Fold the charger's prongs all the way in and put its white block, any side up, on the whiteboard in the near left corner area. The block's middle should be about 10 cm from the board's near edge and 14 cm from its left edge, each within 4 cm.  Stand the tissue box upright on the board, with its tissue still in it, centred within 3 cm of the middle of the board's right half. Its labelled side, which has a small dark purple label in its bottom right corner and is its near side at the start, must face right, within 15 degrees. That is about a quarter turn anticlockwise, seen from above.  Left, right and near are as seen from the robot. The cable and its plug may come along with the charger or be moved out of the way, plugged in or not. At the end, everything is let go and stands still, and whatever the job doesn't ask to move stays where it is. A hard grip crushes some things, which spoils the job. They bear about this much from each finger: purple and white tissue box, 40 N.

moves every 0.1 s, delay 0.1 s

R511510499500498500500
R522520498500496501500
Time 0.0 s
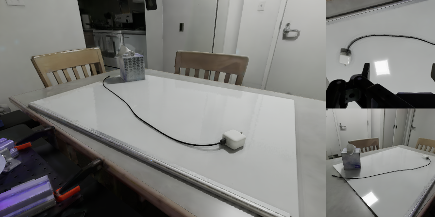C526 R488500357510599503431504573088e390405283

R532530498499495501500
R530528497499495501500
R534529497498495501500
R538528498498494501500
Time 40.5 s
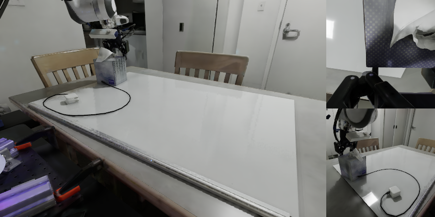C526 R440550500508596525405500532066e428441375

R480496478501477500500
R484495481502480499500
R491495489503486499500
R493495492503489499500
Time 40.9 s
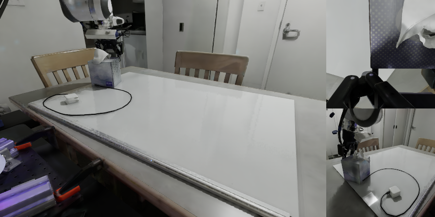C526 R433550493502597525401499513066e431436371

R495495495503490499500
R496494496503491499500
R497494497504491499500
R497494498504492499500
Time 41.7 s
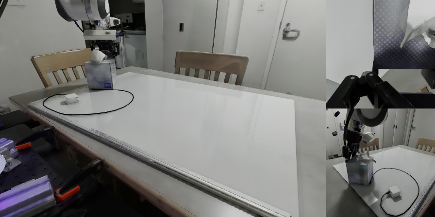C526 R429551486498597523400499494066e433432368

R502493507504498499500
R502493508504499499500
R502493509504499499500
R503493509504499499500
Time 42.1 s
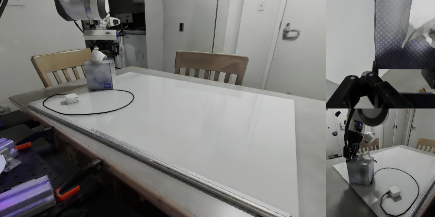C526 R429551485497597524400499493066e433432367

R503494508504500500500
R502496506
R501498504
R500500502
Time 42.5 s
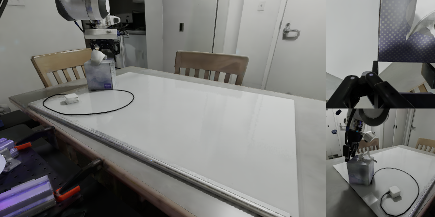C526 R429549487498596526400500491066e434431367

hold
hold
hold
hold
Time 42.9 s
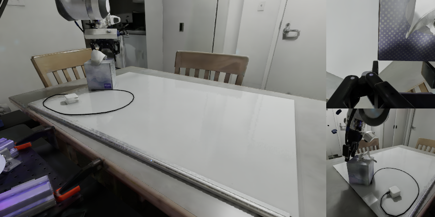C526 R429549487497596527400500492066e434431366

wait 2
R493501500
R486501498
R480501495
R478500491499501499500
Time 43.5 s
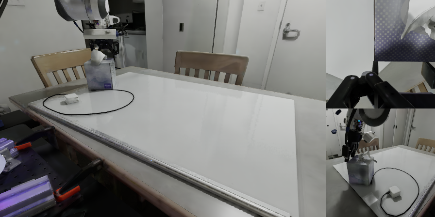C526 R427549487497596527400499492066e434431366

R480499486499496499500
R483497481499491499500
R487495475500485498500
R489494470500480498500
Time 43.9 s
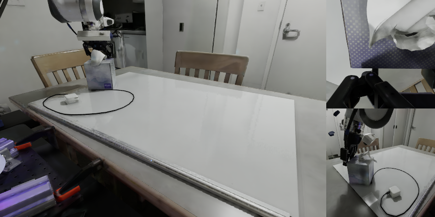C526 R420551484495596527401498489066e433430366

R491495464500476498500
R491496460499473499500
R493497457499471499500
R495497456499471498500
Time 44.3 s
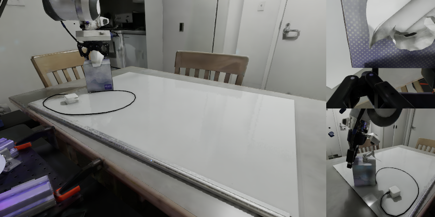C526 R416550476490596525406499467066e436427362

R498497455500471498500
R499497455500471498500
R502497455500471498500
R504497456500471498500
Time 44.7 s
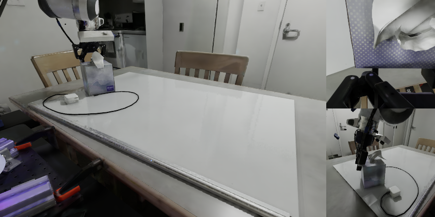C526 R414550465483596522419499442066e442424356

R508497456499471498500
R511497456499471498500
R514496457498471498500
R517496458499471498500
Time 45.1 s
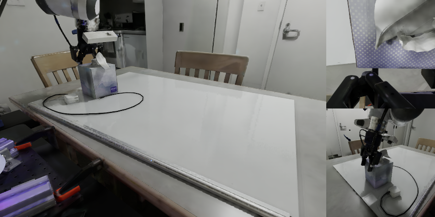C526 R414550454478596517438500422066e448423349

R527496463499478498500e507488474
R537497467499486498500e505488475
R537497474498492498500
R540496475498496498500
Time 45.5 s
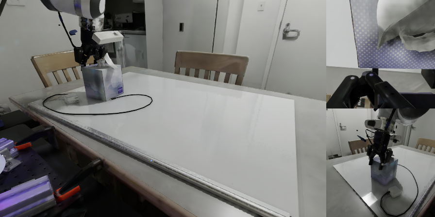C526 R421550445475596513454501411066e453421342

R541494476498497499500
R537494478
R540494477
R541494476
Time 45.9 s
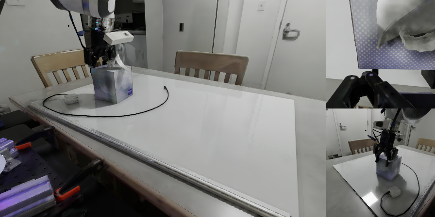C526 R432551439476596513456501410066e456420336

R536494478
R538493478
R540493477
R536493479
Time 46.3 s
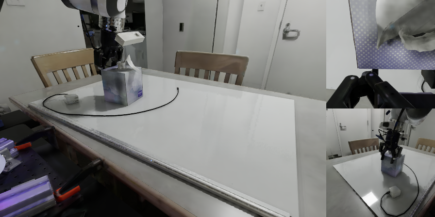C526 R444551433476596512456501410066e458420330

R539493479
R540493478
R536493480
R535493481
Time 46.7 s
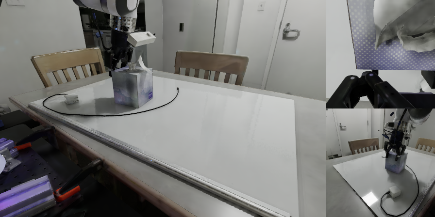C526 R455551428477596512456501410066e460420325

R532493484
R528492486
R525492489
R518492493
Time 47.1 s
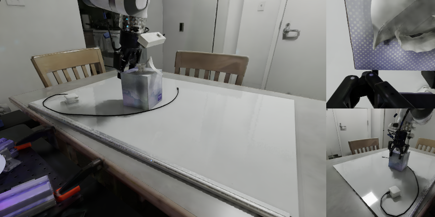C526 R463551423477597512456501410066e461419322

R516492495
R514492496
R514492496
R515492495
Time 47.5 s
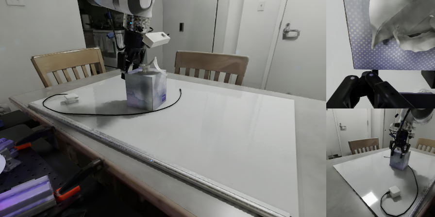C526 R467551421477597512456501410066e462419320

R515492495
R515493495
R513493496
R510493498
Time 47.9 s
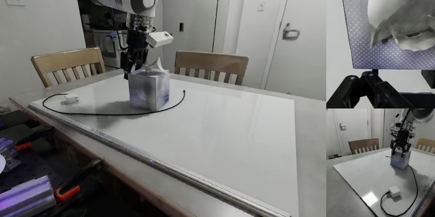C526 R470551420478597512456501410066e462419319

R508493499
R506493500
R506493500
R506494500
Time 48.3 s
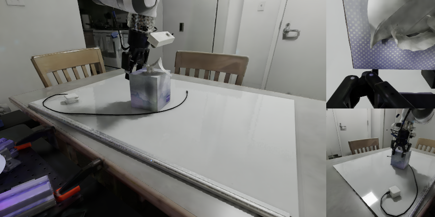C526 R471551419478597512456501410066e462419318

R506494500
R505494500
R504496500
R503498499
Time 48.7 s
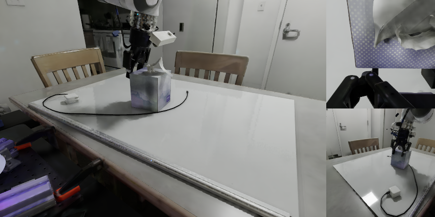C526 R472550419476596511457500410066e462419318

hold
hold
hold
hold
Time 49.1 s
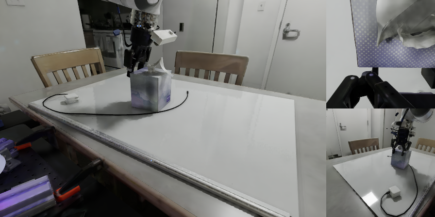C526 R473549419476596511457500410066e462419318

hold
hold
hold
hold
